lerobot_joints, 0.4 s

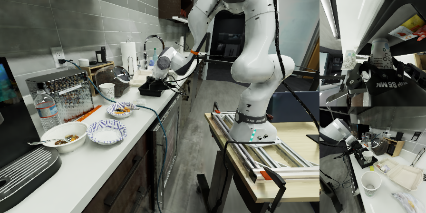R joints -77 18 42 -130 -114 133 136, 450 -454 69, 15 -83 -54, 99 17 1, 80. Camera 426 613 377, -1 -90 -43, -100 1 0
{"j1.pos": -77.2, "j2.pos": 18.1, "j3.pos": 41.6, "j4.pos": -130.3, "j5.pos": -113.7, "j6.pos": 133.0, "j7.pos": 135.6, "grip.pos": 91}

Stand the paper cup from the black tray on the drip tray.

{"j1.pos": -77.5, "j2.pos": 18.0, "j3.pos": 41.4, "j4.pos": -130.2, "j5.pos": -113.3, "j6.pos": 133.8, "j7.pos": 134.3, "grip.pos": 91}
